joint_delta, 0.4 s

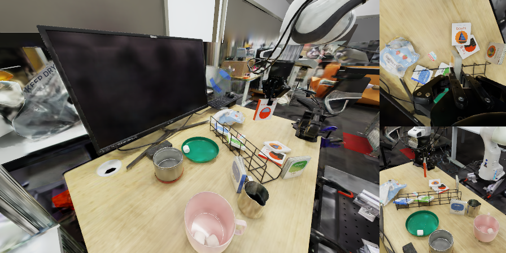R joints 4 -5 -20 -133 1 129 -75, 482 -141 241, 2 1 -100, -82 57 0, 14. Camera 356 515 444, 58 -63 -51, -73 -68 1

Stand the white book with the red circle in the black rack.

R519472550475482493727486
